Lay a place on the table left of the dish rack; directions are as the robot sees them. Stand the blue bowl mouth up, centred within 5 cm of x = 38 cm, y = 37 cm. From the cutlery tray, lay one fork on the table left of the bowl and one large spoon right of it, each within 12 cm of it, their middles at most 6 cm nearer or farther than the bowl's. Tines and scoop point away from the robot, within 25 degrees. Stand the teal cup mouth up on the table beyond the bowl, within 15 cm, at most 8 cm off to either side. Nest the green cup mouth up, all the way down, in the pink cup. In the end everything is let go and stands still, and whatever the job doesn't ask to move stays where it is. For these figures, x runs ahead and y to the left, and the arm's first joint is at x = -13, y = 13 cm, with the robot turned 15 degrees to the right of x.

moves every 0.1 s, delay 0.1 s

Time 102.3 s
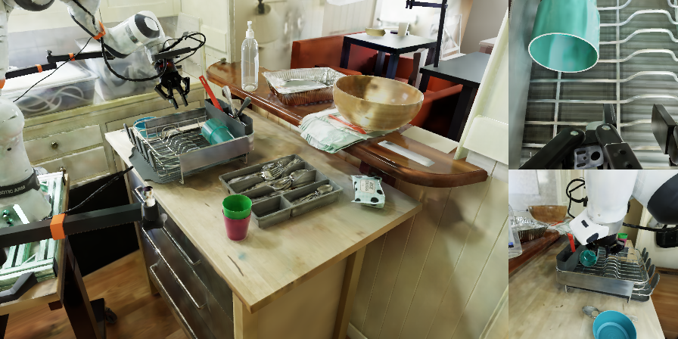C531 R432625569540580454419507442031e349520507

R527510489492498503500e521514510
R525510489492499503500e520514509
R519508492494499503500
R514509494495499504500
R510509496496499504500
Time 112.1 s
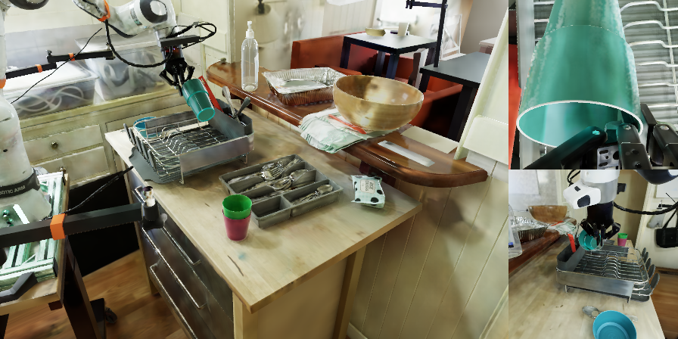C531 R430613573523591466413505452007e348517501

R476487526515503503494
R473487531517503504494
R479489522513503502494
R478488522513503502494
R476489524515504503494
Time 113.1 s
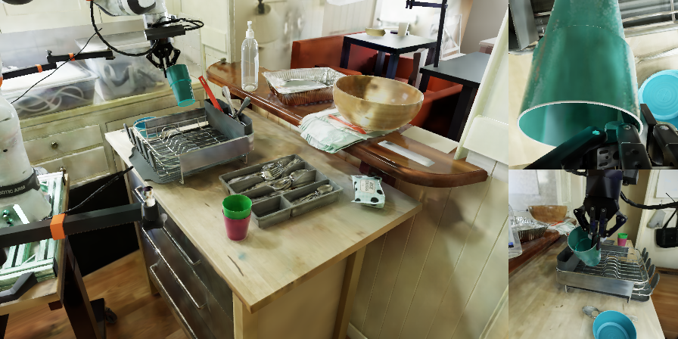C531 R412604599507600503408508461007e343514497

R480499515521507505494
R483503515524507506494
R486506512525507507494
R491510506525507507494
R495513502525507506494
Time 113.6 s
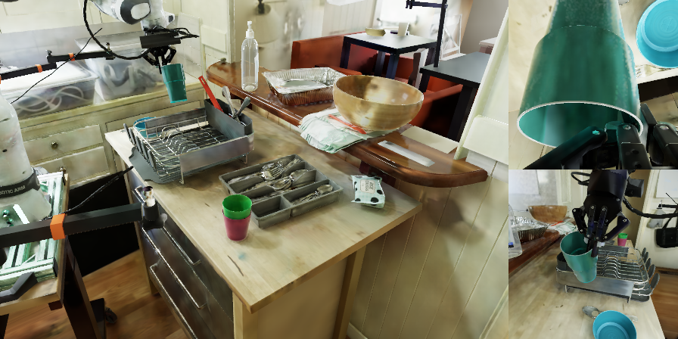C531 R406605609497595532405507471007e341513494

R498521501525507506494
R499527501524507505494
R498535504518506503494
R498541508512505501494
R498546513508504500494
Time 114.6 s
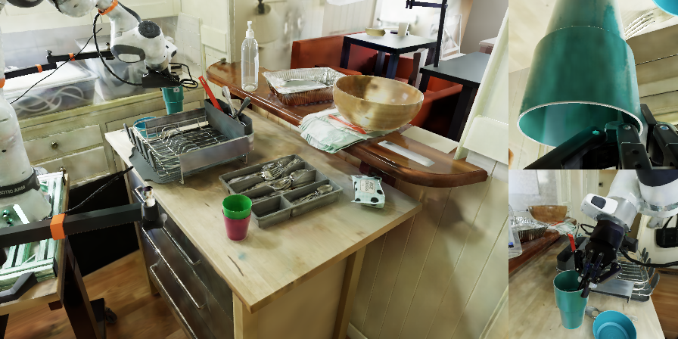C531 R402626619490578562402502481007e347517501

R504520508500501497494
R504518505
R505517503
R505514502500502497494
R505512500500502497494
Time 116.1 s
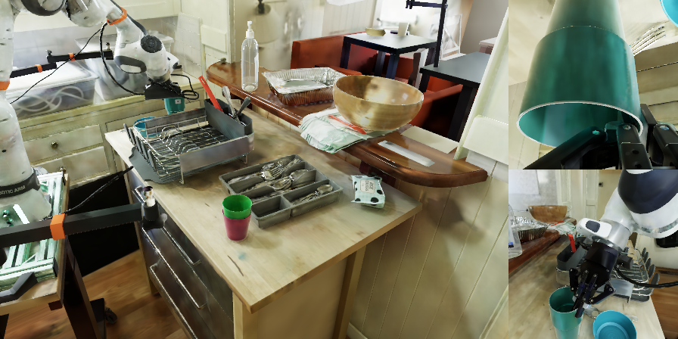C531 R402636623491578563402504481007e352521507

R502503497
R500502497
R499502497
R498501497
R499501497
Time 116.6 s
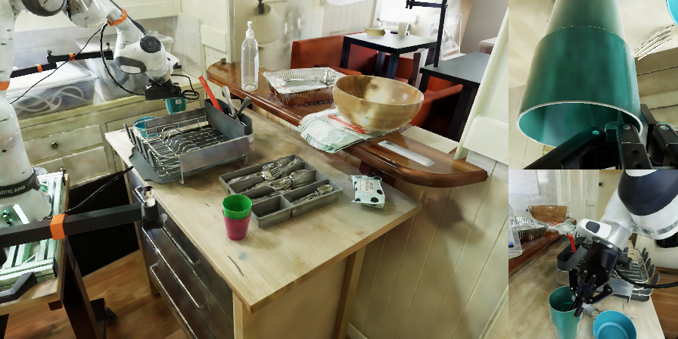C531 R403637623493578562402505482007e352522508

R499500497
R500500497
R500500498
R500500497
R500499498
R500499498
R499499498
R499500498
R498500498
R498500499
R498500499500500501522
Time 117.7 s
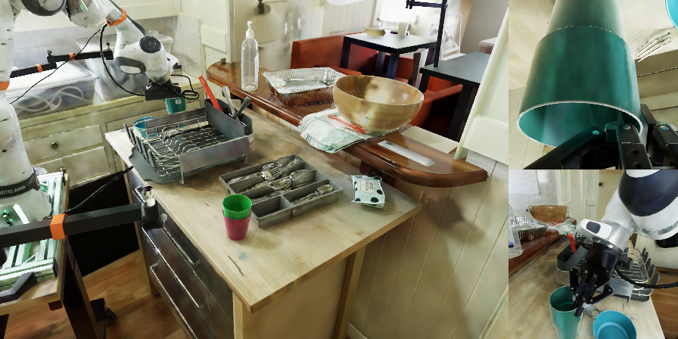C531 R403637622493578562402505482007e352521508

R499500500500500501522
R499499500500500501521
R499499501500500500511
hold
hold
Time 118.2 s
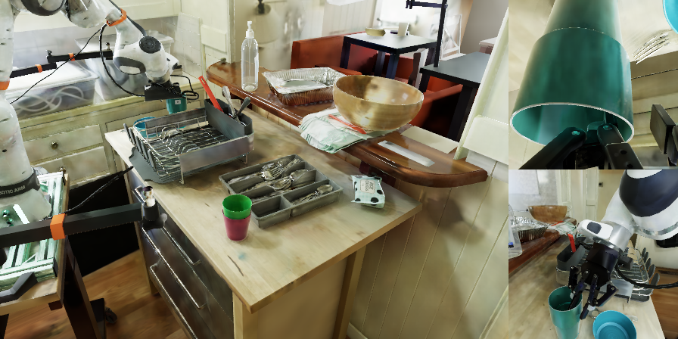C531 R403637622493578562402505482029e351521507

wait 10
R501491493
R502482486
R503468477
R503457470
R502446467
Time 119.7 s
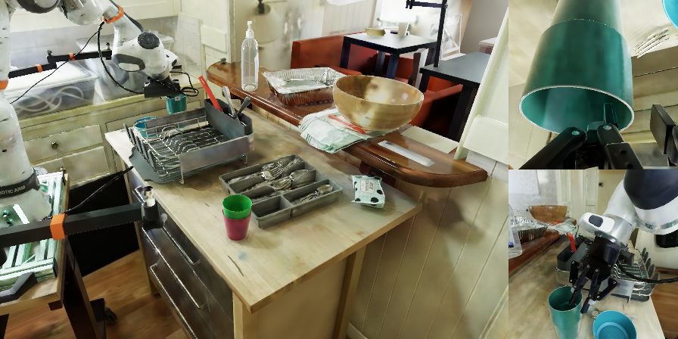C531 R404631619494578562402506482029e348518503

R500439466
R498439468
R497443471
R496454475
R497464479
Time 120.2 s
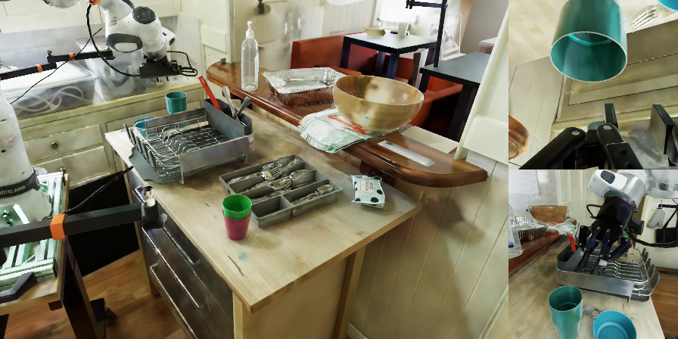C531 R405608610494578562402506482029e338512491

R498480485
R499492490
R500500494
R500503496
R501501498
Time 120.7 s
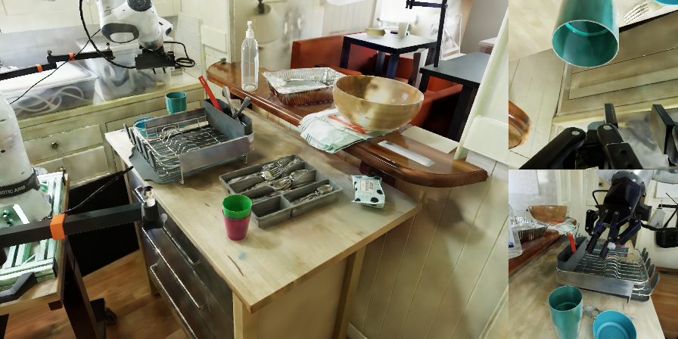C531 R404603607493578562402506482029e334510487

hold
R502499501
R501498502
R501498502
R501498502
R501498502
R501498502
R501498502
R501499502
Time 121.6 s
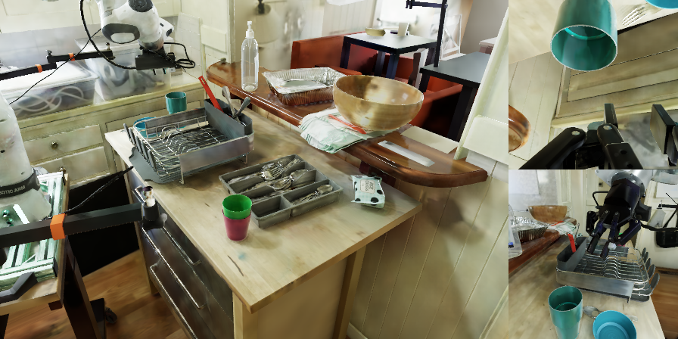C531 R404603606493578562402505482029e334510487

hold
hold
hold
hold
hold
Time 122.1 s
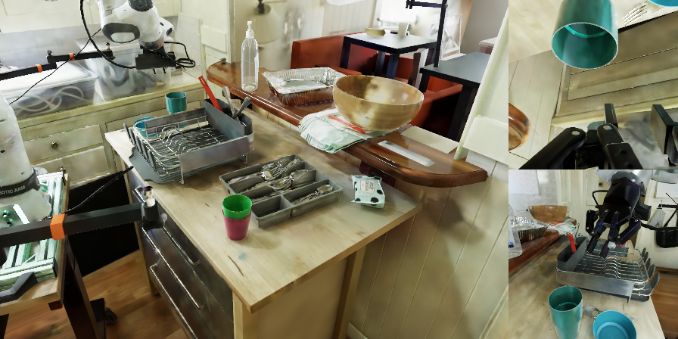C531 R404603607493578562402505482029e334510487

hold
hold
hold
hold
hold
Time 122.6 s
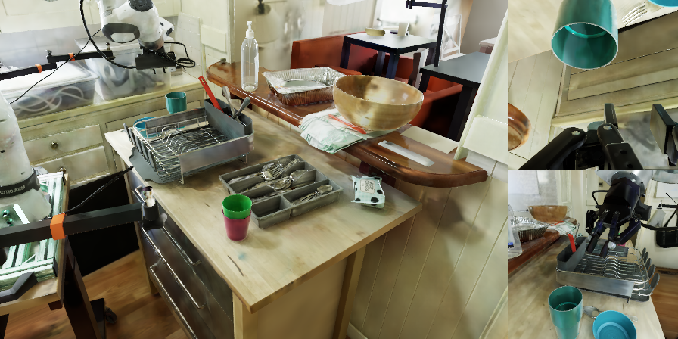C531 R404603607493578562402505482029e334510487

hold
hold
hold
hold
hold
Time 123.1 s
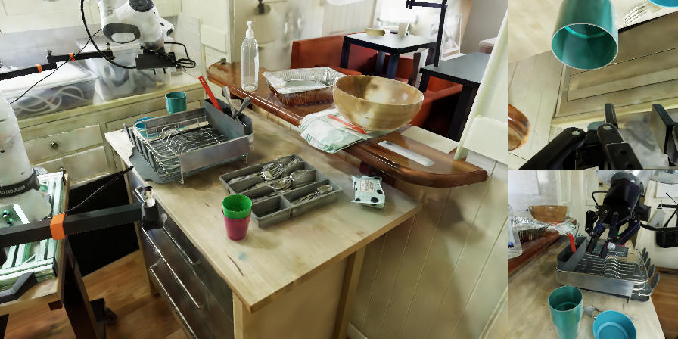C531 R404603607493578562402505482029e334510487

done
